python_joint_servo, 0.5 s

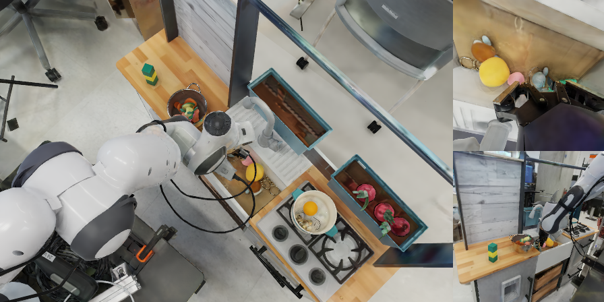R joints -5 83 -2 -68 -2 161 -13, 694 -66 -71, 15 -5 -99, -17 98 -8, 49. Camera 422 -280 1064, 22 19 -96, 66 -75 0
arm.servo_j([-0.085, 1.455, -0.026, -1.195, -0.039, 2.815, -0.230])
arm.gripper.move(0.049)

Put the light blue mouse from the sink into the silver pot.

arm.servo_j([-0.096, 1.501, -0.014, -1.142, -0.028, 2.814, -0.221])
